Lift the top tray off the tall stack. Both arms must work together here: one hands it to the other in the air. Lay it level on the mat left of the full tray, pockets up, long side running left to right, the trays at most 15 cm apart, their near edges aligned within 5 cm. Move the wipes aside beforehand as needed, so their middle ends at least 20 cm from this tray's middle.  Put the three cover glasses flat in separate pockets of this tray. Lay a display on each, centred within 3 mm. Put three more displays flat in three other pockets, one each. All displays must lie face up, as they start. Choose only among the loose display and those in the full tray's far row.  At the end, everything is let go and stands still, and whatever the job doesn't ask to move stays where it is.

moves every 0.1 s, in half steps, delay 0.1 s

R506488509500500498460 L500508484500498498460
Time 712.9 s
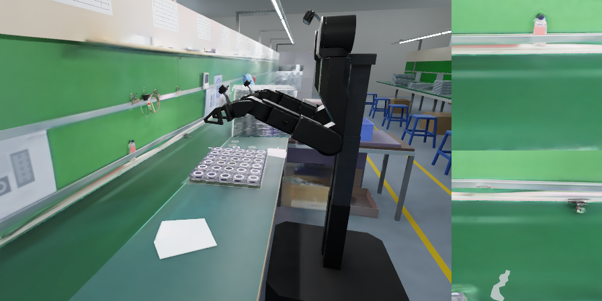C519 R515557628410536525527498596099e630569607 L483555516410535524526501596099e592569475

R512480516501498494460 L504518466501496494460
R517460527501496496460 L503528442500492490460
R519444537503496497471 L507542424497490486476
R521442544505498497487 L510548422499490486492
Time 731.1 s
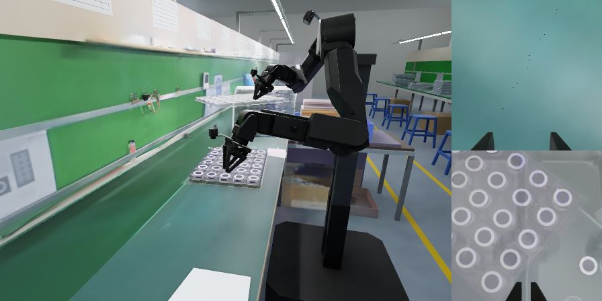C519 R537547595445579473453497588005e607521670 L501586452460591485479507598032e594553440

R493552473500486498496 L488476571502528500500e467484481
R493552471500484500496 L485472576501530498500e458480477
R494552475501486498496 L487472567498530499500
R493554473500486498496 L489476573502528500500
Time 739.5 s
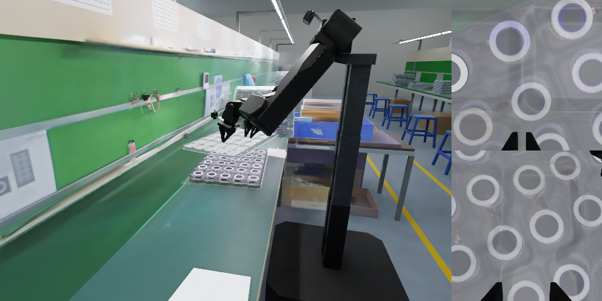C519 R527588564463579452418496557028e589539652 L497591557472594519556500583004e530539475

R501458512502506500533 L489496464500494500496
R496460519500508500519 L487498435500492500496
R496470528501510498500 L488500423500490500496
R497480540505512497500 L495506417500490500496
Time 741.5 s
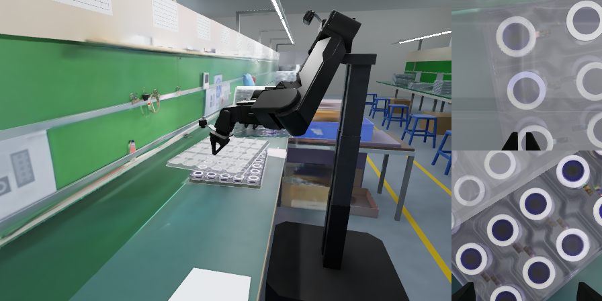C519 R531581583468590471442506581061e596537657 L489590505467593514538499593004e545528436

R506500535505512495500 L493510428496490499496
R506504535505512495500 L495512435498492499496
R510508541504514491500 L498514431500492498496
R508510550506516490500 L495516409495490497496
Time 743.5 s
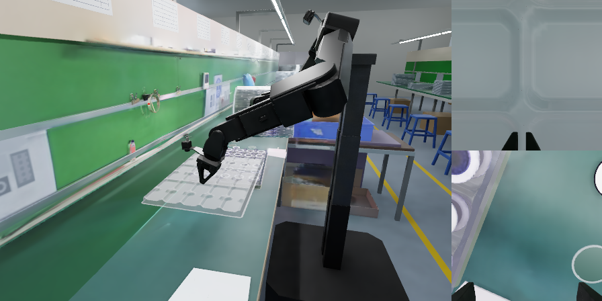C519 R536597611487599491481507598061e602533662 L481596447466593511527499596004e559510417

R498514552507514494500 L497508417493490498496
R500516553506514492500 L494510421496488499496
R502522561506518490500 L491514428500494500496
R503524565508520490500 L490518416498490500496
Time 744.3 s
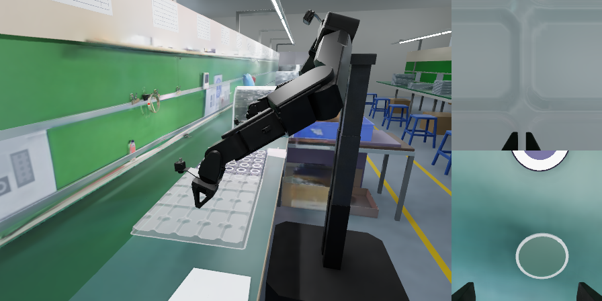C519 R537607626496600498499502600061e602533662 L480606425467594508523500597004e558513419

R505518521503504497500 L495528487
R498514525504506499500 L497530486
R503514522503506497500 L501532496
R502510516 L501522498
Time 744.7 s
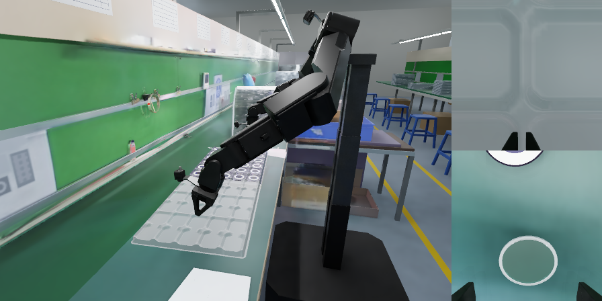C519 R538611629498600500503500600061e602533662 L480611425467594507521500598005e556517421

R502510510 L499516494
R503512503 L496514491
R504516501 L497516495
R508520498 L500518498
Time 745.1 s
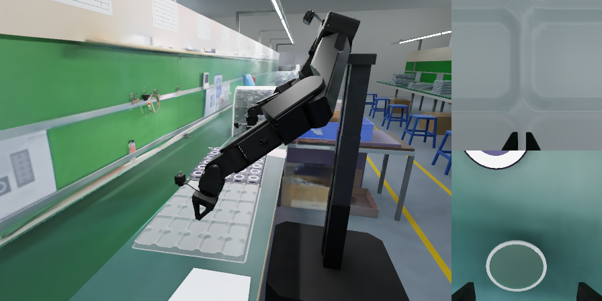C519 R538612631498600501504499600061e602533662 L480615425467594507521500598005e555520423

R509522496 L501518494
R508516498 L498514492
R506510499 L499508494
R502506501 L501504496
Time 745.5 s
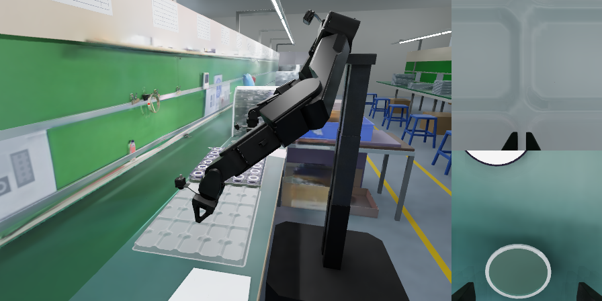C519 R539615630498600501504500600061e602534661 L479617425467594508522500598005e554521425

R502504500 L501504496
R504506499 L501504496
R502504500 L501504496
R502504500 L501504496
L501504496
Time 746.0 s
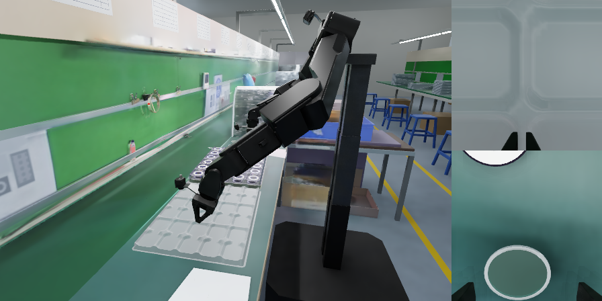C519 R539615630498600501505499600061e602534661 L479617425467594507522500598005e554521425

L501504496
L501504496
L501504496
L501504496
R503504497 L501504496
R504510493 L501504496
R506512490 L501504496
R504512493 L501504496
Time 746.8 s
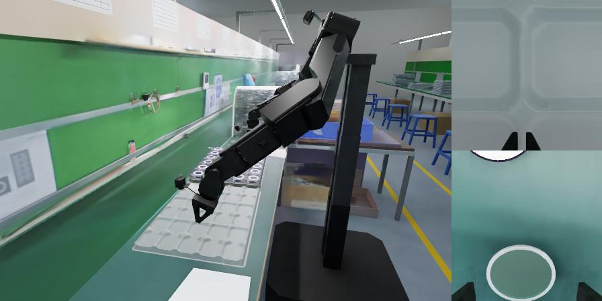C519 R539617629499600500504500600061e602534660 L479617425467594507522500598005e554521425

R502512500 L501504496
R501508504 L501504496
R503510503 L501504496
R502512501 L501504496
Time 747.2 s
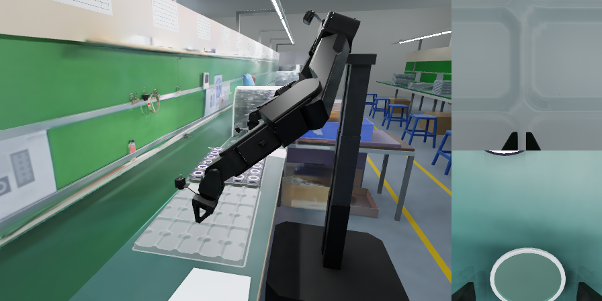C519 R540619629499600500505500600061e602536660 L479617425467594507522500598005e554521425

R502510500 L501504496
R500506500 L501504496
R499502502 L501504496
R499504502 L501504496
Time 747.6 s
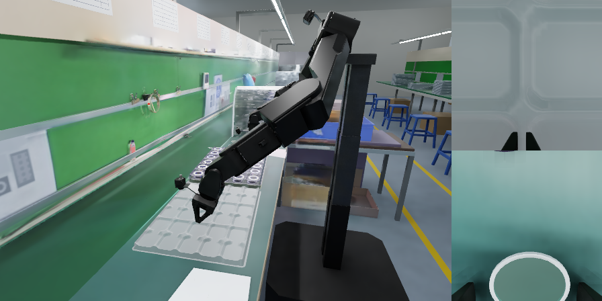C519 R541620628499600500505500600061e602536659 L479617425467594507522500598005e554521425

R499504502 L501504496
R499506502 L501504496
R500500500 L501504496
L501504496
R500498500 L501504496
R500496498 L501504496
L501504496
R500498498500500500482 L501504496
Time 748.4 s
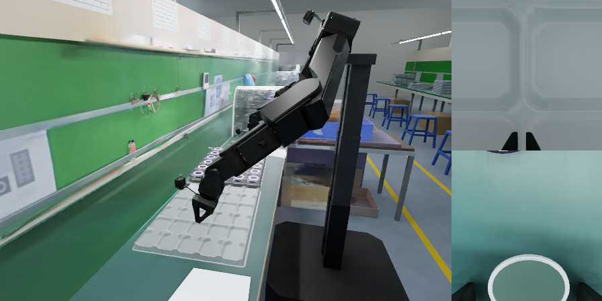C519 R540621628499600500505500600061e602536659 L479617425467594507522500598005e554521425

R500500498500500500482 L501504496
R498500499500498502492 L501504496
L501504496
L501504496
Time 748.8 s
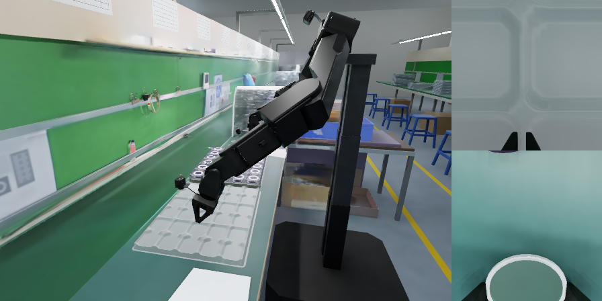C519 R540621628499600500505500600045e602536659 L479617425467594507522500598005e554521425

L501504496
L501504496
L501504496
L501504496
L501504496
R500484500 L501504496498500500522
R500470500 L501504496498500500522
R500444498 L501490498500498500516
R498422499 L500474500
R495438512 L500476508
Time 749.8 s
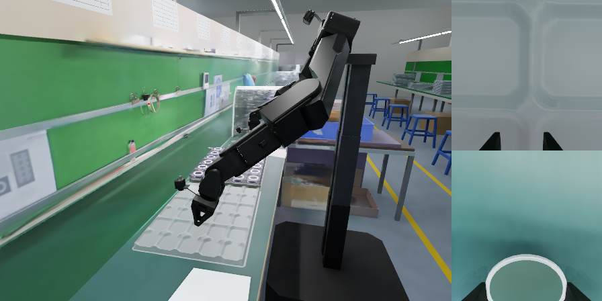C519 R542616625502600498505502600045e602536659 L479617425467594506520501598025e554521425

R495454489501498506500 L510468506500504500536
R503464462503498503500 L526466512499504496536
R503470454499494504500 L521466518500508498522
R509484442497492503500 L522474534500510498500
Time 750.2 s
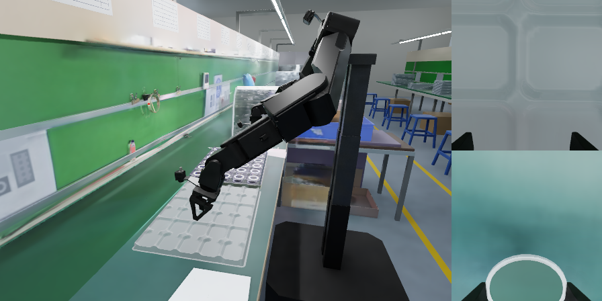C519 R544609622500600500505500600045e603535661 L480611426468594506521501598058e556517421

R512492431499494502500 L533486545499510494500
R521496415496492501500 L544488555500514492500
R515496441496492501500 L530490538501510496500
R510494448498494500500e477504489 L532494538499510496500
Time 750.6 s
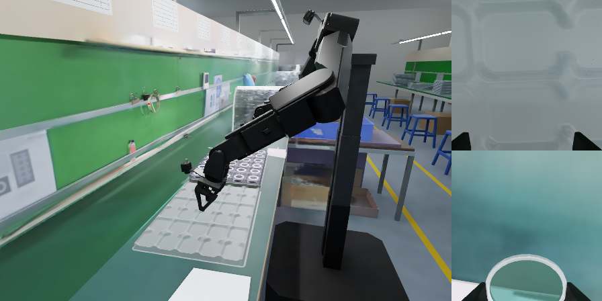C519 R547608609500600500501500600045e601538657 L484607434471595506527502596060e559515418

R512494448500496502500e470506485 L543498543496510493500
R508488422499490504500 L554498561498514490500
R497484445497494505500 L539498544501512494500
R500488447497494503500 L539498542501512494500
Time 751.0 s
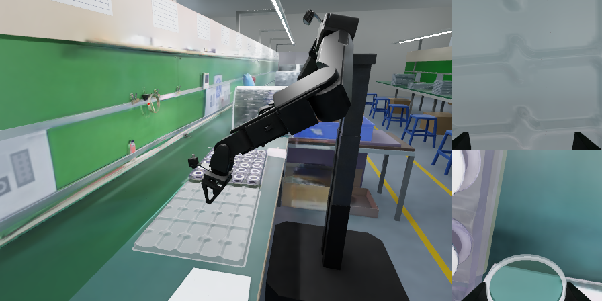C519 R551609598501600500498500600045e597541653 L490606442475597506531502595060e561514417

R506492449 L546500538496510493500
R512492423496492501500e459514465 L555500557496516491500e518506496
R504490441494492501500e462502478 L541502544498512492500e514508497
R501488454499492502500 L536498547503508495500
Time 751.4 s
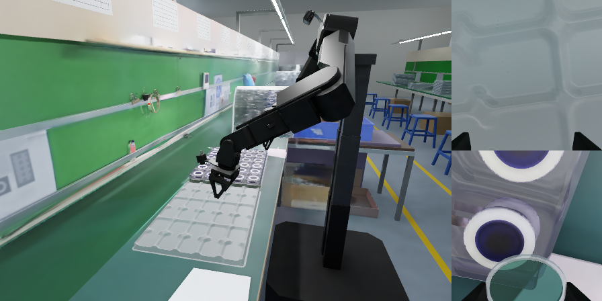C519 R555610587501600500495500600045e592545646 L497606449480598504537504593060e562514417

R501488451 L541498552501510494500
R510490423499492502500 L553500567500516492500
R505490443497492503500e460502469 L543504549501512494500
R505492453e459498473 L543504551501510494500
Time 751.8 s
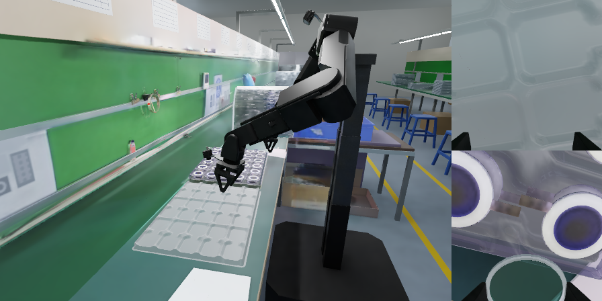C519 R557610576501600499493501600045e587548639 L502604458483598504542504591060e563515417

R501490452503496503500 L549502550496510491500
R507490424499492502500 L560504570502516489500
R504494448497494503500 L542504554504512493500
R501502469500496502500 L540500546501510494500
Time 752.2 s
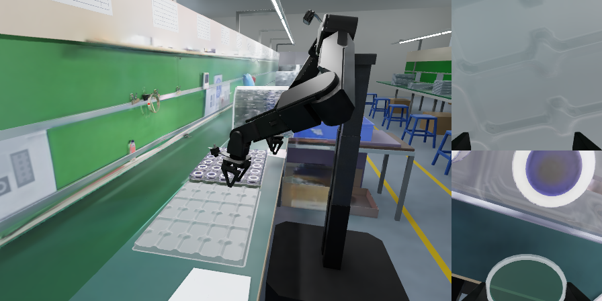C519 R560608563501600498489502599045e580550631 L508605467488599503547503588060e562518419

R504510472e474500469 L547500550496510493500
R509512459502498501500e471504457 L554498571502514491500
R498512467 L548496573504516491500
R489520496 L540494554501512494500
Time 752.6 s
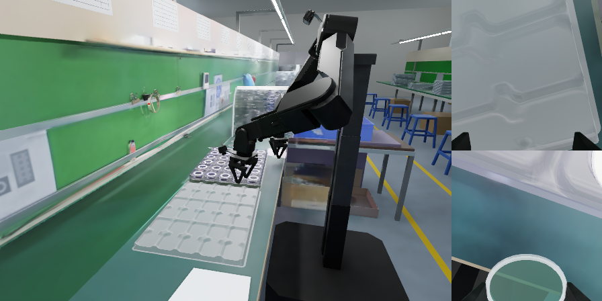C519 R563610555500600498487502599045e577552624 L517605475494600500553503585060e562521421

R491526513 L527494545499508496500e503526514
R498522509 L523492544501508498500e503522512
R498516507 L517494537504506499500
R495516505 L515494521502506500500
